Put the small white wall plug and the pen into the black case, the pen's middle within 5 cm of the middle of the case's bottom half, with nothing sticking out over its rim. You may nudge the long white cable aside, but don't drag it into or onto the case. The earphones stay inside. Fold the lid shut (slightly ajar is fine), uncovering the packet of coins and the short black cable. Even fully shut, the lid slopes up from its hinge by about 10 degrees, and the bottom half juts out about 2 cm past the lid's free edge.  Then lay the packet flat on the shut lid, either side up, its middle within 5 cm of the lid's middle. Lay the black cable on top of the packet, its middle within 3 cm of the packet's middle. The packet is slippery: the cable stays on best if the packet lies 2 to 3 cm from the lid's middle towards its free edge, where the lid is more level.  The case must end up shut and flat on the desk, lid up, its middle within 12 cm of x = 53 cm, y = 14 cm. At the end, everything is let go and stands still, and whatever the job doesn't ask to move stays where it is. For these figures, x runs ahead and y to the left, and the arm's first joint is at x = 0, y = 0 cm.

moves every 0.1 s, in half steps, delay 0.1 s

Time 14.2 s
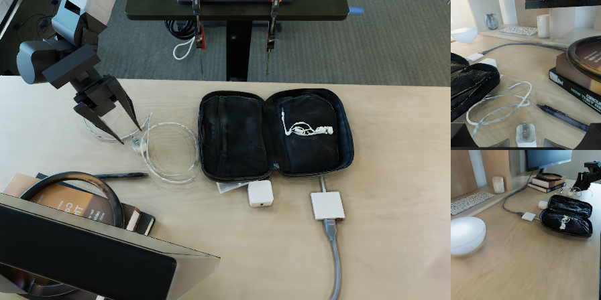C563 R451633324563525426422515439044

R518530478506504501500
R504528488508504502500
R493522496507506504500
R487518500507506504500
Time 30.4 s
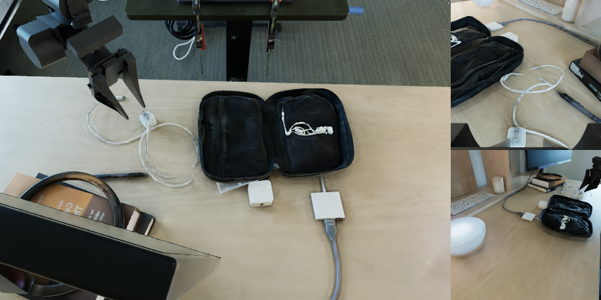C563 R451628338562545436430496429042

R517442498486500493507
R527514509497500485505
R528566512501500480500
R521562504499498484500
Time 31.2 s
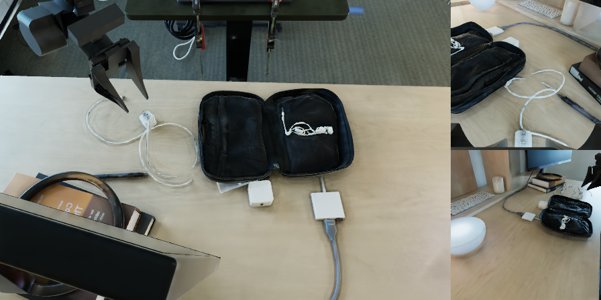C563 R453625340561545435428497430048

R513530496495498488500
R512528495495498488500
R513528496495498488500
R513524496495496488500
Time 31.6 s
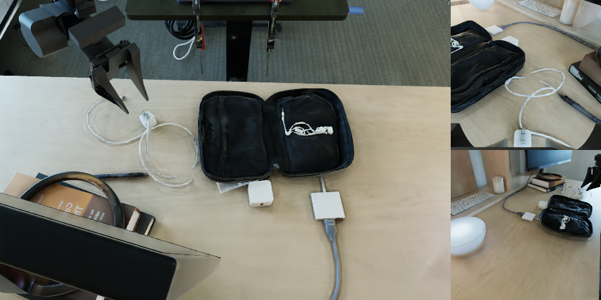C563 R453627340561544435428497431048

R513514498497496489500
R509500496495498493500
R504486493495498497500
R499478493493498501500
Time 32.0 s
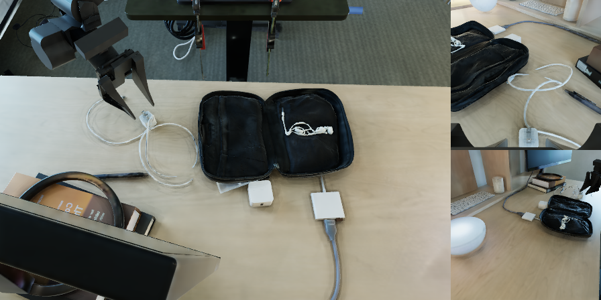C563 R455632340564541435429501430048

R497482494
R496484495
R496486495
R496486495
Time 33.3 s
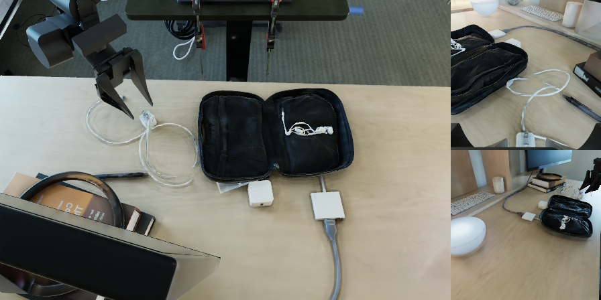C563 R455630339565539435429499429049

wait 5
R499508493
R501520485496502503500
R505532482
R509546478
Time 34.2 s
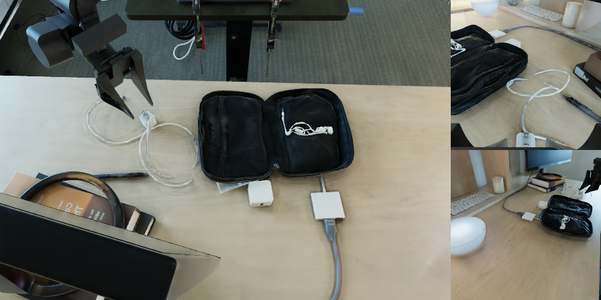C563 R455630339565539434429499429049

R515550485501500498500
R515552490
R511552497506502497500
R506552501506502497500
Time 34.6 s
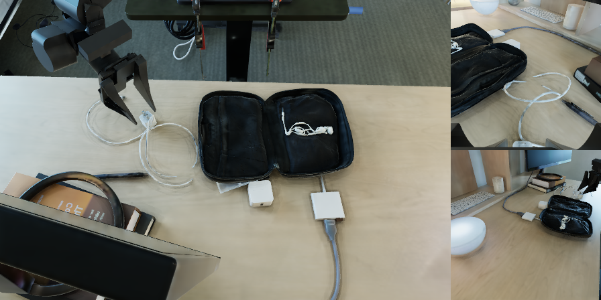C563 R456631336565539434430496429049

R506552505507502495500
R505552507507502495500
R505552507507502495500
R506552505507502495500
R507552508507502495500
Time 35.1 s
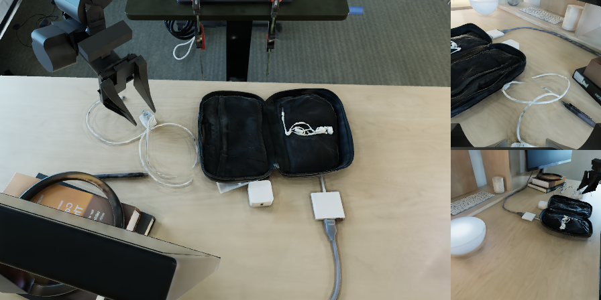C563 R456631335564538434430495429049

R509550509509502496500
R509538509507502495500
R503518504
hold
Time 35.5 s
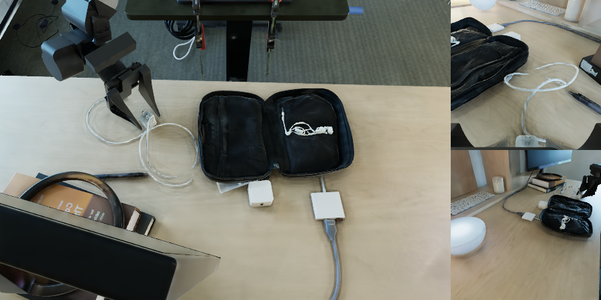C563 R457638337565539435429500430049

R496490495
R497490496
R497492496
R499492497
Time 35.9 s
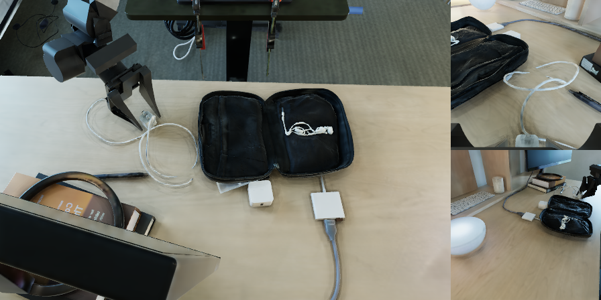C563 R457639337564539434429500430049

R499492497
R499492497
R499492497
R499492497
R499492497
R499492497499500502495
R498492499499500502495
R499492497499500502490
R499494497499498502490
R498494499499500502495
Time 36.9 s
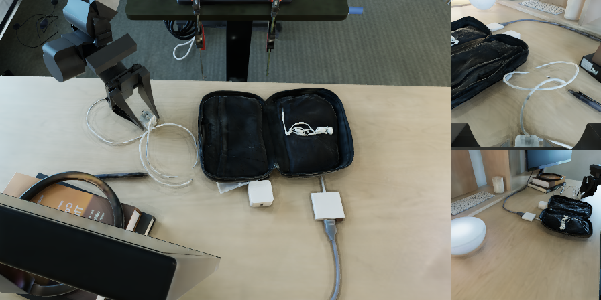C563 R457639337564539434429500430035

R498492499499500502490
R498494499499500502490
R498494499499500502490
R498494499499500502490
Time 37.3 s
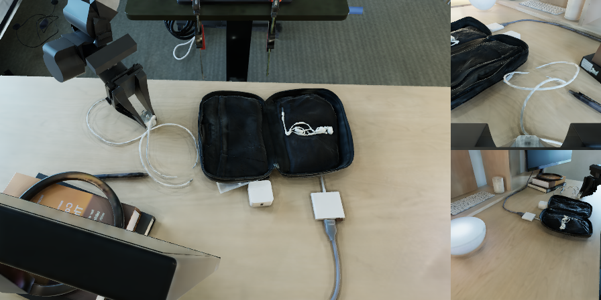C563 R457639337565539434429500430025

R498494499499500502495
R498494499499500502495
R498494499499500502495
R498494499500500500505
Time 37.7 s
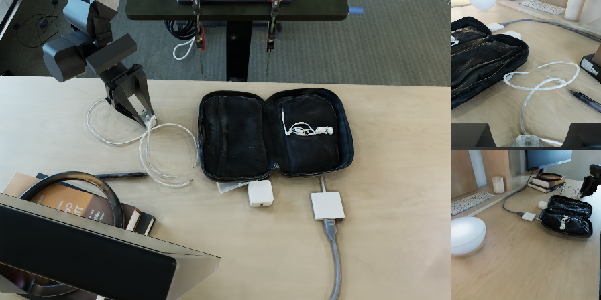C563 R457639337564539434429500430024

R498494499
R498494499
R498494499
R498494499
R498494499
R498494499
R498496499
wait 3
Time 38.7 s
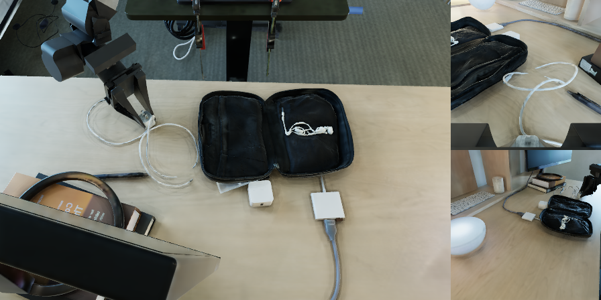C563 R457638337564540434429500430024

hold
R497472505497498501500
R493444510
R480430508495502504500
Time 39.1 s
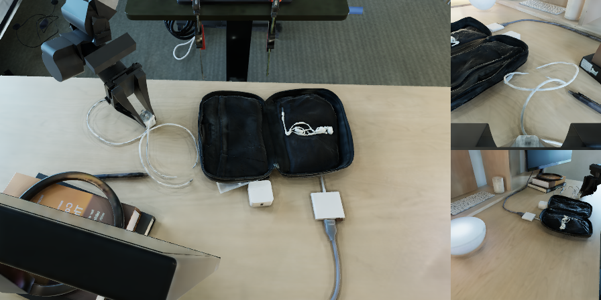C563 R457637337565540435429501430024

R470422500491504509500
R468426506494512511500
R468438517500520509500
R478454534508530506500
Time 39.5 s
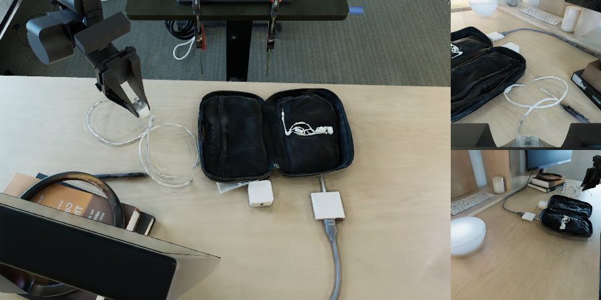C563 R456625337563540433429496430024

R481468540513538505500
R496472543523550508500
R506468544528558510500
R541470537536560514500
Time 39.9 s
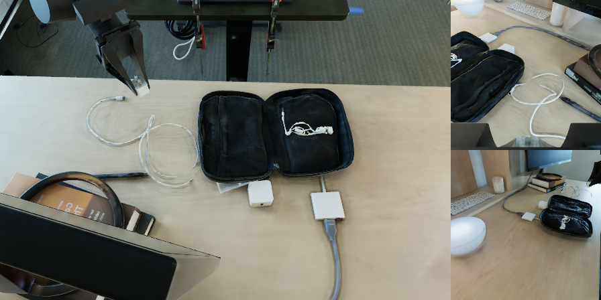C563 R457618346550549428418500443024

R577472522538558518500
R604484512541554517500
R617500514544552514500
R611536520551550511500
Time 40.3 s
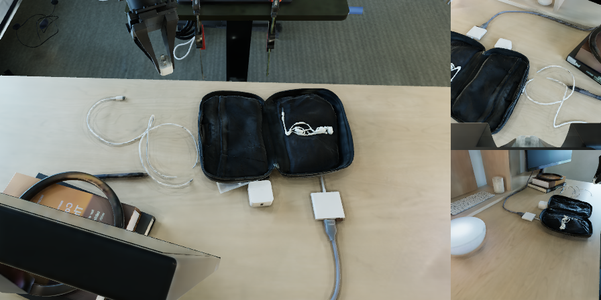C563 R473609350529566430408500461024

R606564531556548509500
R608572536557542507500
R610564535554536508500
R608556523548528507500
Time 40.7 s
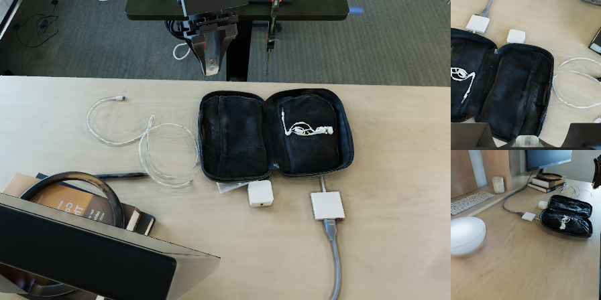C563 R495610350516580442404500474024

R605560515545524508500
R604572521548522507500
R607580529551520506500
R608580534553518507500
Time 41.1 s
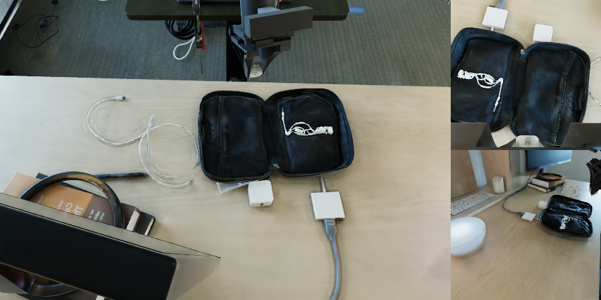C563 R516611348510588454402500478024

R608574534552518509500
R606570531549516510500
R603570527546514511500
R587580519540512510500
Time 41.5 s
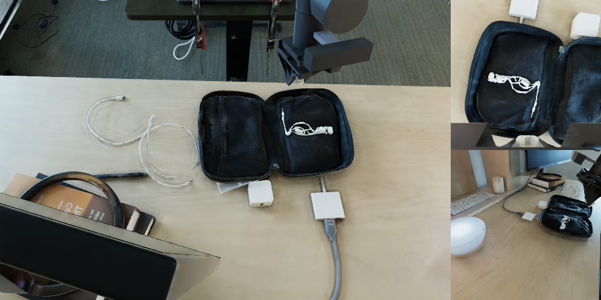C563 R537615347508595469402501479024

R573590511534510509500
R545606512529510509500
R524614510527510509500
R505610516523508508500
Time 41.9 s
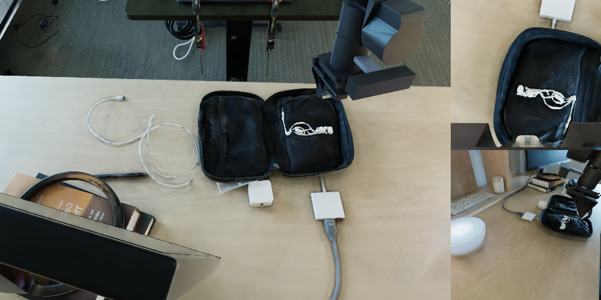C563 R551621344507597477402502480024

R497600514519508508500
R492588520517506507500
R492582520515506506500
R492574519513506505500
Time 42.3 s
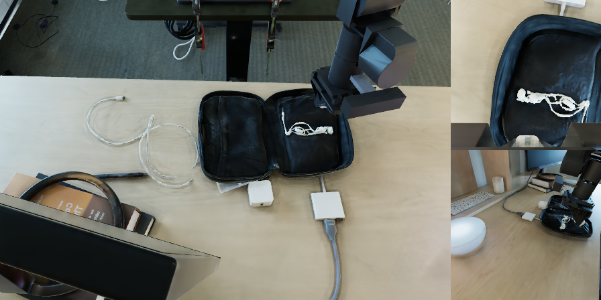C563 R552628345505598481402501481024

R492570519512506506500
R492570519512504506500
R492570519513504505500
R494570520513504505500
R494570520513504505500
R495564518512504504500
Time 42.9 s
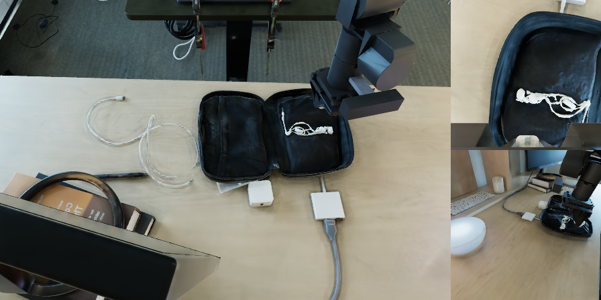C563 R551630345504598483402501482024

R496546512507504504500
R500520500
R503500490
R503500490
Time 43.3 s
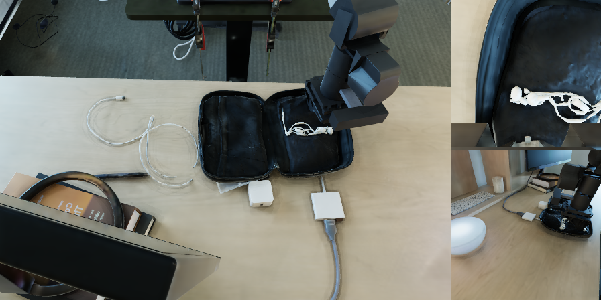C563 R550637348502599489401500483024

R503498490
R502500492
R502500492
R502498492
R502498492
R502500492
R502500492
R502500492
R502498492496500498518
R502498492496500498518
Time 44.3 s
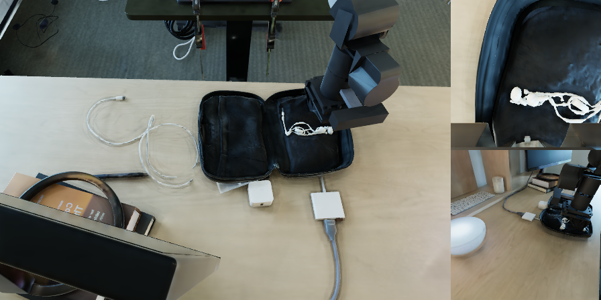C563 R551638348502599488401500484027

R501496498498498499513
R498494512
R496494521508498502500
R495490518508498502500
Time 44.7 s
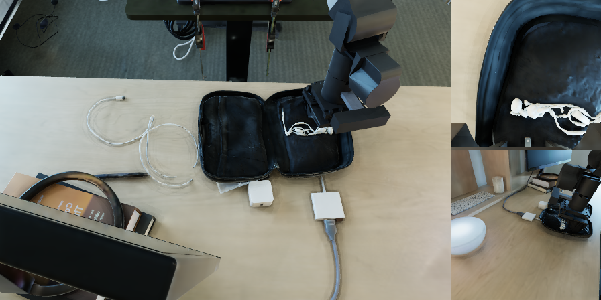C563 R551639345502599483401500484043

R496490516508498502500
R496490516508498502500
R500448500493500496500
R506404476474500493500
R494366463457504491500
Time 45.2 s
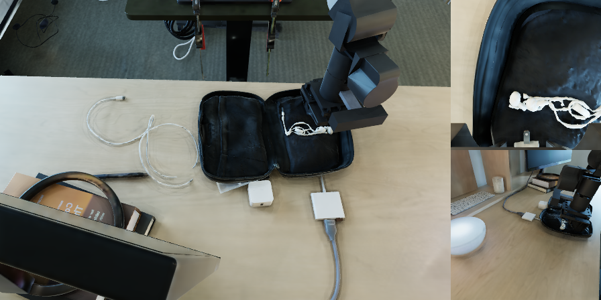C563 R550638348501599487401499484043

R486332445441510487500
R437340431435524491500
R390366425437540494500
R343404425445554498500
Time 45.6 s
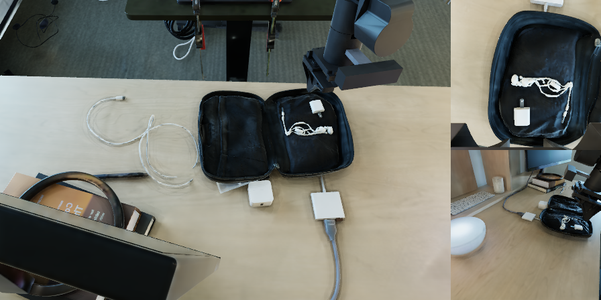C563 R547619349503596471401499487043

R316428429453560500500
R317432436454562501500
R328422437452558502500
R336408434447558502500
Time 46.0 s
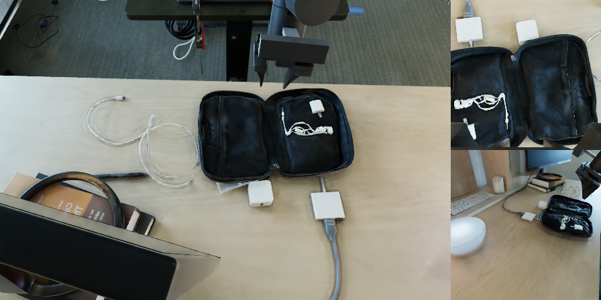C563 R519612343490590458401497516043

R333400431442558503500
R326430427444560504500
R322464427448562504500
R320480421448562504500
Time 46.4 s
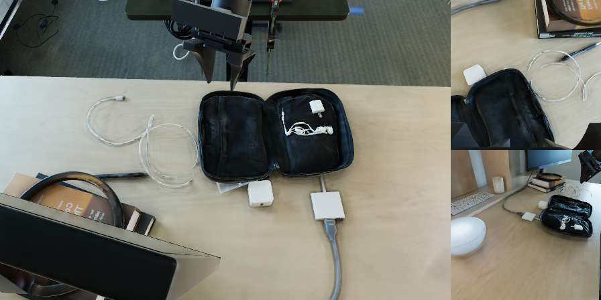C563 R493604337475580446410501544043

R321488415445562505500
R324508410446562503500
R326516406445562505500
R332512403444558507500
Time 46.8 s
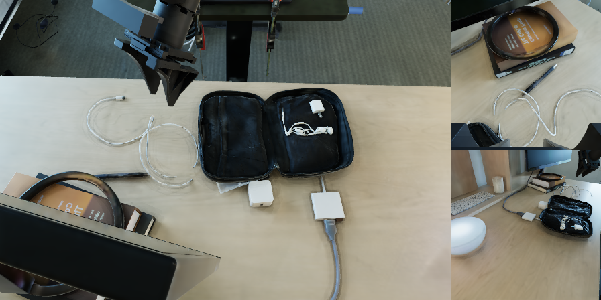C563 R468607329456569443427510568043

R336508403443554509500
R371520410452540509500
R403538422462528507500
R441554440475516505500
